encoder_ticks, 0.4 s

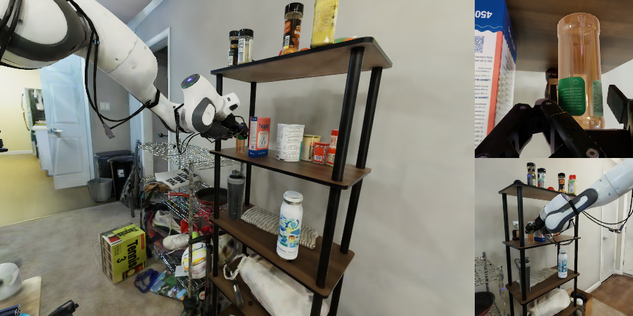R joints 10 21 1 -100 -5 180 5, 822 162 79, 82 16 -54, -19 98 0, 55. Camera 217 -462 167, 67 71 -22, 73 -68 4
2158,2281,2060,912,1996,4091,2101,55

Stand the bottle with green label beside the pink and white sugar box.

2154,2113,2063,720,2002,4112,2097,54
